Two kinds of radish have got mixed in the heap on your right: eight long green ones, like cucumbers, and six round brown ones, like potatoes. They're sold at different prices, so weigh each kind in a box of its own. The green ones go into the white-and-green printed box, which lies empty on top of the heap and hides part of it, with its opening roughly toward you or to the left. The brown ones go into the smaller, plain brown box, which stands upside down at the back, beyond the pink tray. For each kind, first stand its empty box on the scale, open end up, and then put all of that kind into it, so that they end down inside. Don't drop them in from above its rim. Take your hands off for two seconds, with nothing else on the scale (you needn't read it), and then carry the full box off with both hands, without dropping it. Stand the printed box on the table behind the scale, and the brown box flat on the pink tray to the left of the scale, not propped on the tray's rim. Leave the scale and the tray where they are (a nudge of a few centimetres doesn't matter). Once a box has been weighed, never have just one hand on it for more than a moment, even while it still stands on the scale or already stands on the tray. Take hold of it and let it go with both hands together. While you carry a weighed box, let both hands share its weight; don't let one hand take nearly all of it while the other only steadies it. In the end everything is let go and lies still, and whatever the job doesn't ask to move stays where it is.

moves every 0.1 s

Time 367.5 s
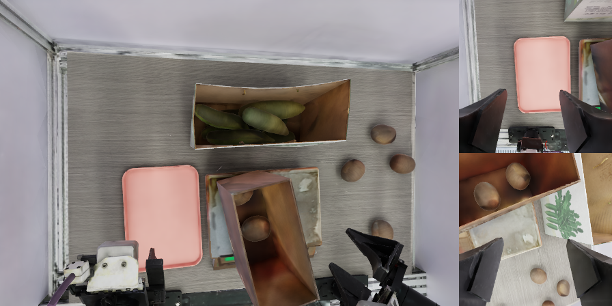C599 R571618205437568538518464592077 L480621209499575566600501500065

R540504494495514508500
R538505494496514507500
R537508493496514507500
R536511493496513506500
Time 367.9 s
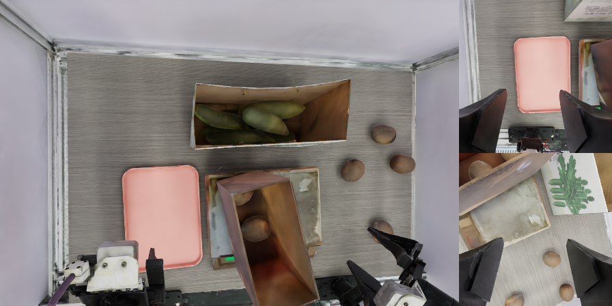C599 R585624204442570543532471590077 L480621209499575566600501500065

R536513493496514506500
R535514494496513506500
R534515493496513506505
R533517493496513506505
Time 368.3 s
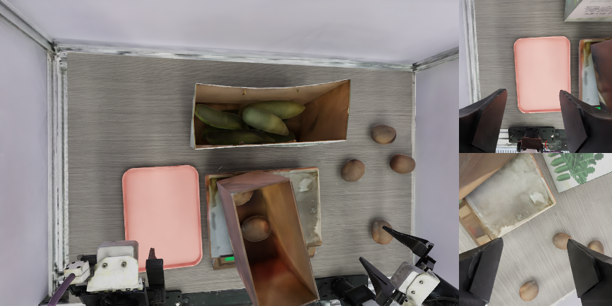C599 R598632202449572546546478586080 L480621209499575566600501500065

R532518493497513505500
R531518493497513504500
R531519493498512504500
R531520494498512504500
